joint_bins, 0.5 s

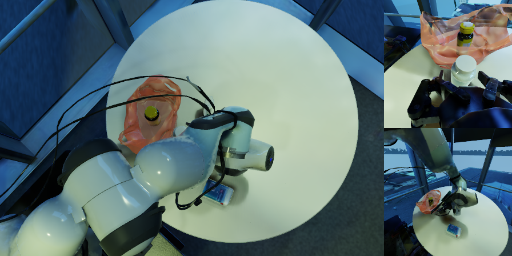R joints -13 41 -6 -108 45 102 27, 493 -9 50, -24 75 -61, 96 28 -3, 88. Camera 334 -189 1182, 18 15 -97, 65 -76 0

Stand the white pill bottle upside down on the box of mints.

128 128 128 128 129 128 127 137
